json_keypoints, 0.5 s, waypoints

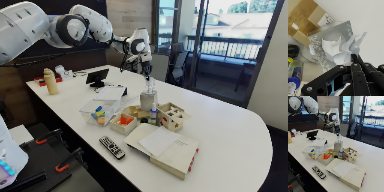R 849 35 288, 24 2 -97, 97 8 24, 2. Camera 38 -600 645, 69 58 -43, 64 -77 -1
{"arm": {"points": [820.2, 32.6, 404.3, 838.2, 34.0, 285.2, 859.7, 35.9, 290.5]}}

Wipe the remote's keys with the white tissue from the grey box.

{"arm": {"points": [779.3, 28.6, 489.3, 794.3, 30.0, 369.8, 813.9, 31.6, 373.9]}}
